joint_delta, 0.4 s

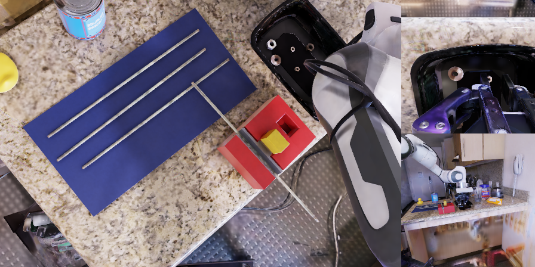R joints -12 18 -3 -106 3 124 -56, 606 -165 29, -1 0 -100, -61 79 1, 22. Camera 455 200 708, 10 -19 -98, -2 -98 19

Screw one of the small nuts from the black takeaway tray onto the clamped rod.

R499519501509502508498501
